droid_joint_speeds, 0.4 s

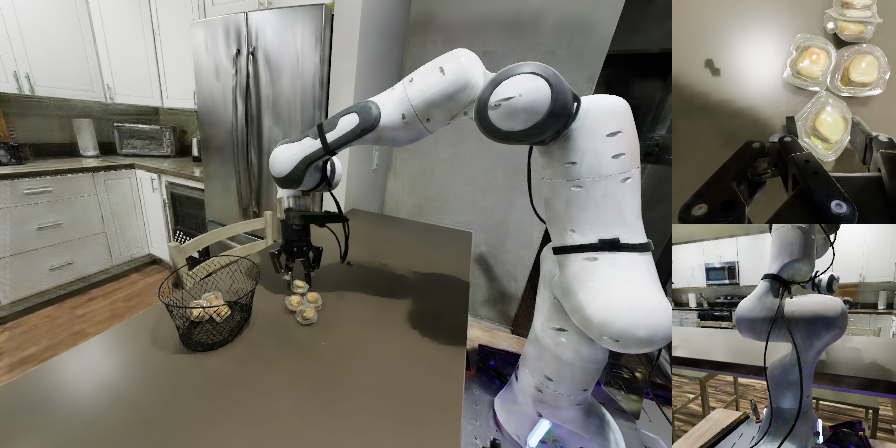R joints 5 19 -8 -106 19 106 19, 549 54 28, -29 28 -91, 50 86 11, 46. Camera 223 559 408, 40 -85 -34, -89 -44 7

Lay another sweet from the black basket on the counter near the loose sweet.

[-0.01, 0.01, 0.00, 0.01, 0.01, -0.02, -0.02, 0.30]
